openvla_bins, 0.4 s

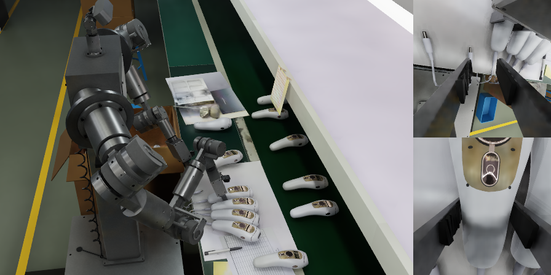R 71 244 1960, 33 74 59, 23 54 -81, 50. L -60 155 1964, 46 86 22, 29 8 -95, 29. Camera 1337, 0 -83 -56

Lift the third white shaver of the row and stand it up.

128 126 127 128 128 128 25 128 128 128 128 128 128 73
